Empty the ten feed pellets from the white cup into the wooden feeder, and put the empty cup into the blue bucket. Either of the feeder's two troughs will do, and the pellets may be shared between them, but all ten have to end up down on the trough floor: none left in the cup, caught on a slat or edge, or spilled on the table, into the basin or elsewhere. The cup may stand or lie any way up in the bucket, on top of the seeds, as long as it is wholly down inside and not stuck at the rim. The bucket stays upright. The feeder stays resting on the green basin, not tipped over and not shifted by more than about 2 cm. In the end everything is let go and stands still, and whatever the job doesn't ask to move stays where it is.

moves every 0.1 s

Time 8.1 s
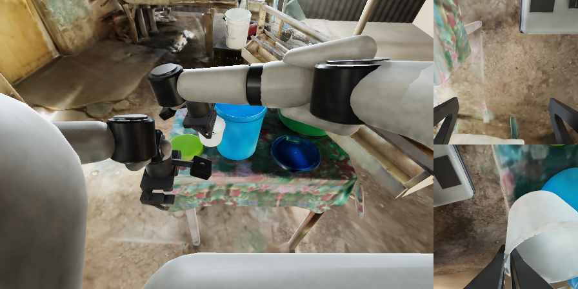C547 R497604356519598504526491596004e543533304 L472616318500600500498500400089e417528266

R499446495504518506496
R515452502506520505496
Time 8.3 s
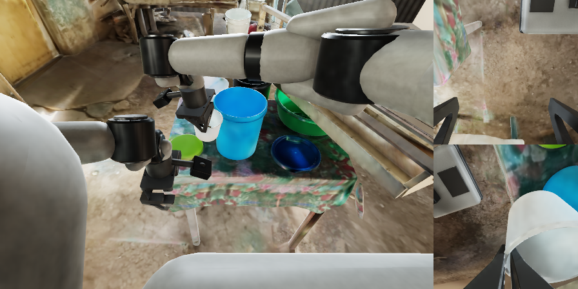C547 R495596354515599504534491593004e542525303 L472616318500600500498500400089e417528266

R530455508506523506496e517458493
R539463512507523507496e535476499
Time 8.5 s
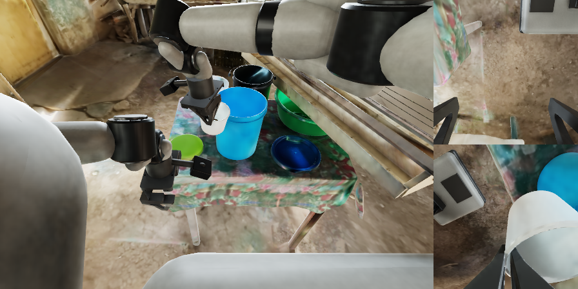C547 R499590355513599505546489588004e544519302 L472616318500600500498500400089e417528266

R543470514507521508496e544483499
R540479514506517508496e539482495
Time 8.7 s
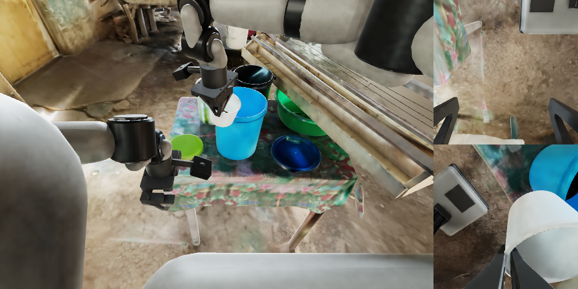C547 R506585357507599508558489581004e551516302 L472616318500600500498500400089e417528266

R542489514506514506496
R538494513506510505496
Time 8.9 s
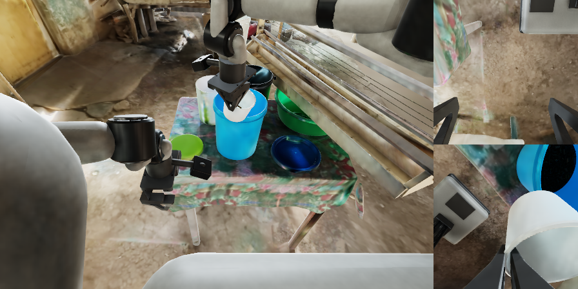C547 R514584360504599511565489575004e558513300 L472616318500600500498500400089e417528266

R536496512506509506496
R528497509504507504496e516482488
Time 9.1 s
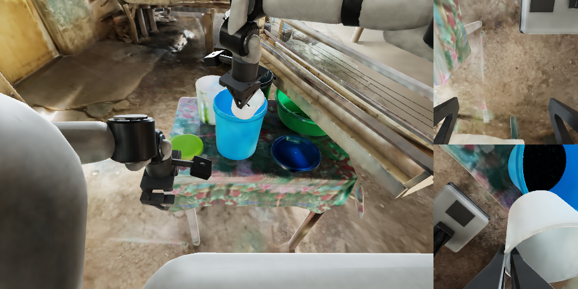C547 R520584362501599515570488571004e564511298 L472616318500600500498500400089e417528266

R530498509503508504496e512481486
R527495510505508506496
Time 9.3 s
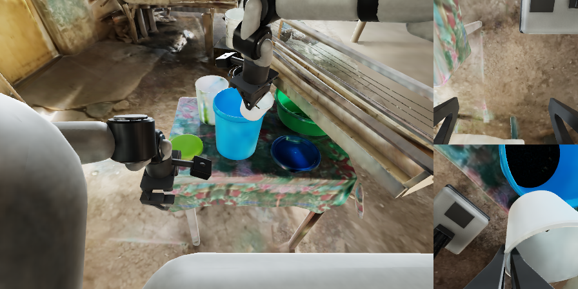C547 R525584363499599517573489567004e566508296 L472616318500600500498500400089e417528266

R534494514506510507496
R530499508504507504496
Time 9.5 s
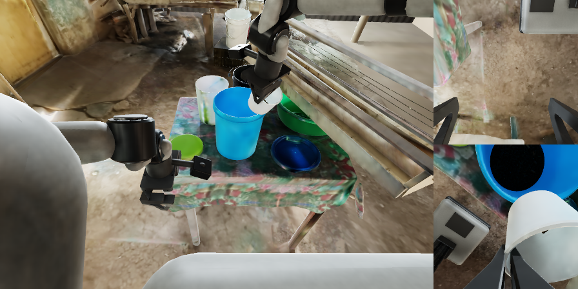C547 R532583367496598522578489562004e571506294 L472616318500600500498500400089e417528266

R529501507503507504496e515493490
R529501508504508505496e515492489
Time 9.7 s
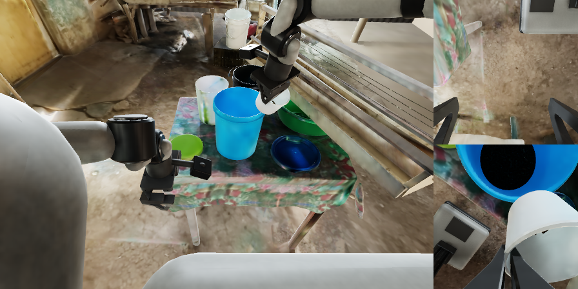C547 R537584368495597524581490558004e574506292 L472616318500600500498500400089e417528266

R535498511505509506496
R528496509504507505496
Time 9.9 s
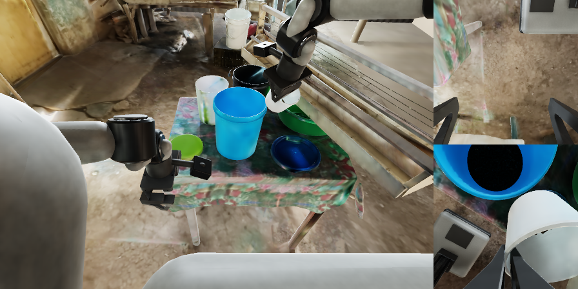C547 R544584370493596528585491552004e577505291 L472616318500600500498500400089e417528266

R526498507503507505496
R527500508504507507496
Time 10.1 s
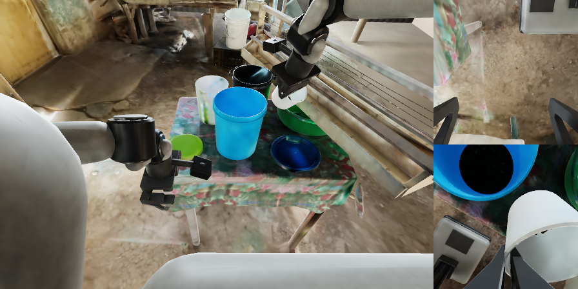C547 R548583372491594532587492548004e581505289 L472616318500600500498500400089e416528266

R535502510504509507496
R529502506503508505496e510498492
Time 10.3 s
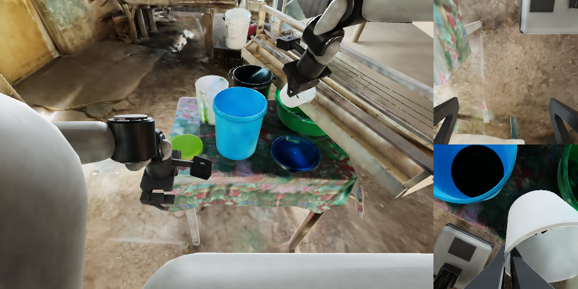C547 R555583374489593535590495543004e584505287 L472616318500600500498500400089e416528266

R526502506503507505496e508498493
R528499510504508506496
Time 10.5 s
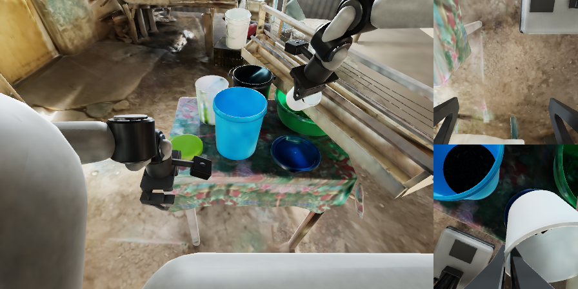C547 R560585375488592537592497539004e585505286 L472616318500600500498500400089e416528266

R537495515506510507496
R530498509504508505496
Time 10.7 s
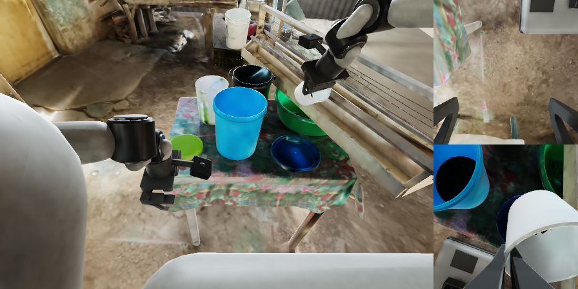C547 R567584378487590542594499533004e588506285 L472616318500600500498500400089e417528266

R528502507503507505496
R529500510504508506496
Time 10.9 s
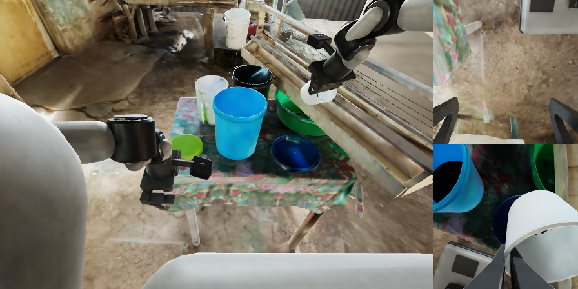C547 R571584379486589544596501529004e590507284 L472616318500600500498500400089e416528266

R536500511505510507496
R531500508504508505496
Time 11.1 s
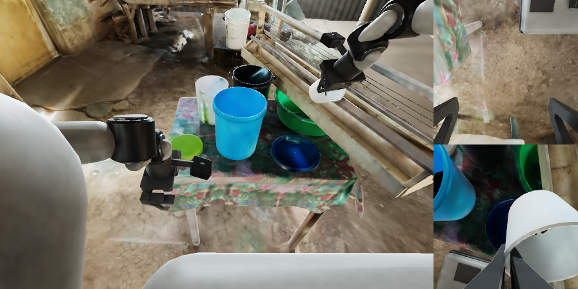C547 R578584381486587548597503523004e592508283 L472616318500600500498500400089e416528266

R523500507503506505496
R518499507503505505496
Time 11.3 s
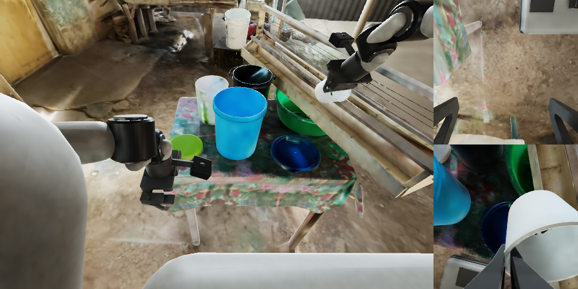C547 R582584383485585550598505520004e593509282 L472616318500600500498500400089e416528266

R517499507503505505496
R517500504502505504496
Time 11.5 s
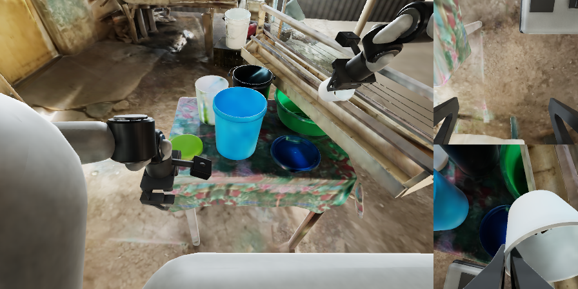C547 R585584384485584552598507517004e594509282 L472616318500600500498500400089e416528266

R513499504501504503496
R509498504501503502496
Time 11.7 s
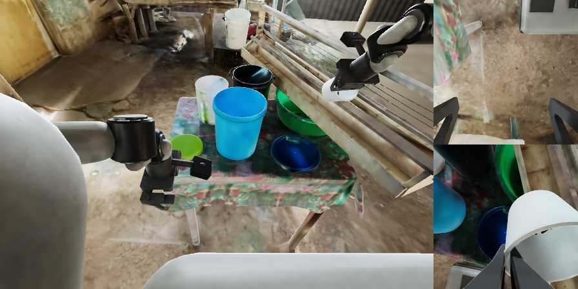C547 R588584384485583553599508514004e595510282 L472616318500600500498500400089e416528266

R507498503501502502496
R504500502501501502496
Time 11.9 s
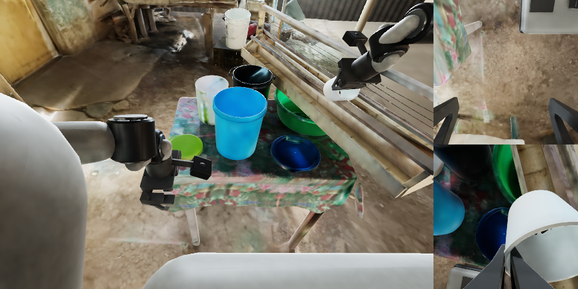C547 R589584385485583554599509514004e595510282 L472616318500600500498500400089e416528266

R506499502501502502496
R507499502501502502496
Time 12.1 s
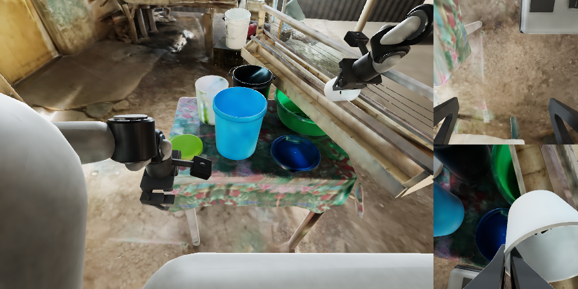C547 R590584385485583554599510513004e595510282 L472616318500600500498500400089e416528266

R507498502501502502496
R506499502
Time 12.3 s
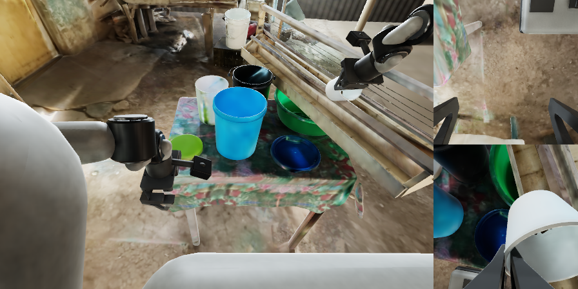C547 R591584385485582555599510512004e595511282 L472616318500600500498500400089e416528266

R504498502
R501498501
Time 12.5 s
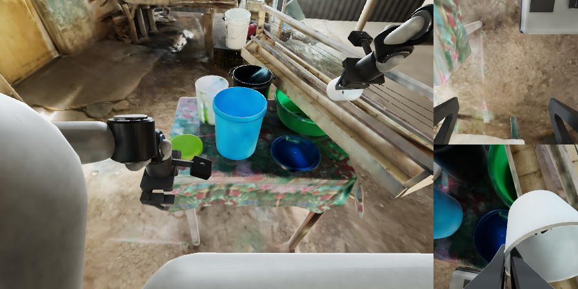C547 R592584386485582555599511511004e595511282 L472616318500600500498500400089e416528266

hold
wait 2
R502501501506500503496
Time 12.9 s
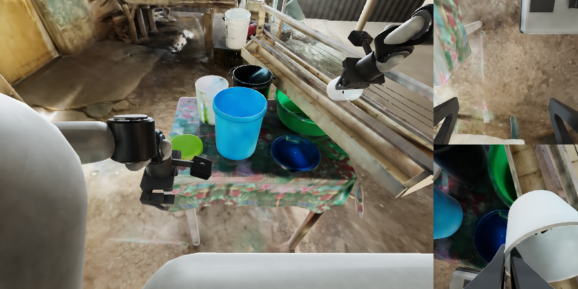C547 R592584386484581557599511511004e596511282 L472616318500600500498500400089e416528266

R505504501512500504496
R510510496515501506496
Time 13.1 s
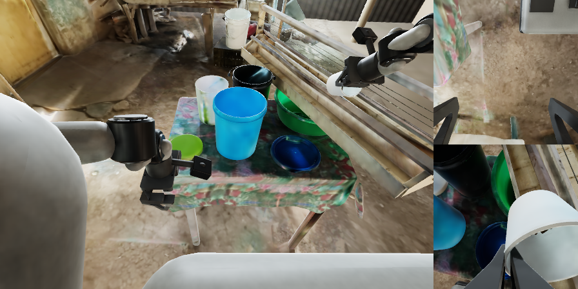C547 R592583388482573566598513513004e599511279 L472616318500600500498500400089e416528266

R514516493515501506496
R514515494516501506496
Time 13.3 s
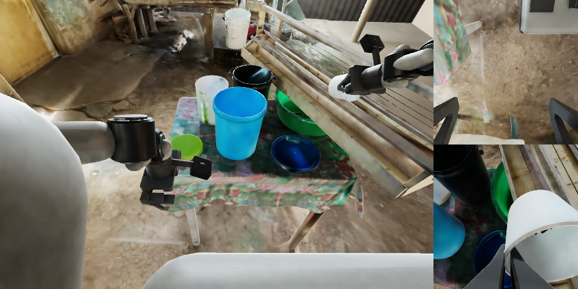C547 R595585387479564574598516514004e603513275 L472616318500600500498500400089e416528266

R512514495517501506496
R510515494518501506496
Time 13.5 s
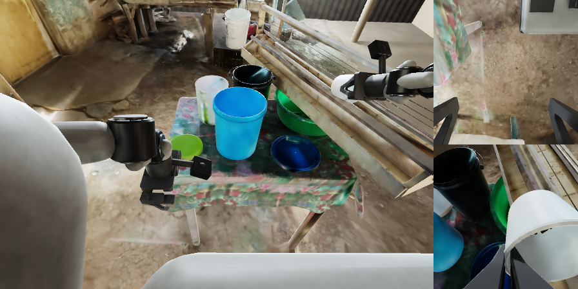C547 R597586387477552582597518515004e606516273 L472616318500600500498500400089e416528266

R511517492517501506496
R510517491516500506496
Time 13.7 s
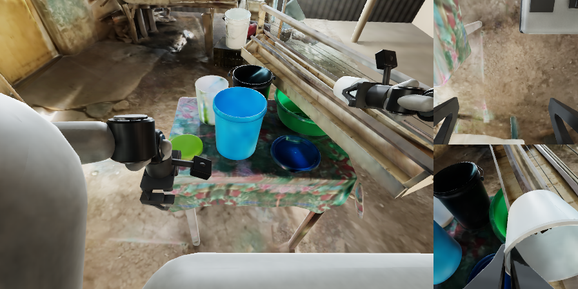C547 R599589386476540589597520517004e608520272 L472616318500600500498500400089e416528266

R508514492517500506496
R505511491517500506496
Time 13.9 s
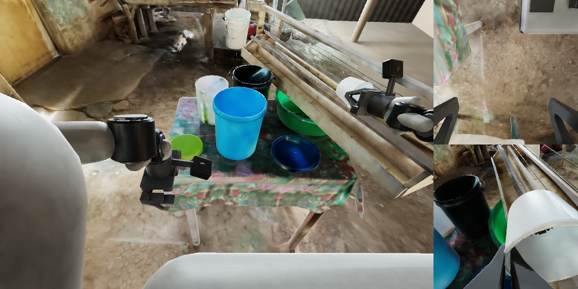C547 R601590385475527593596521519004e610525272 L472616318500600500498500400089e416528266

R502510490517500506496
R501506491517499506496
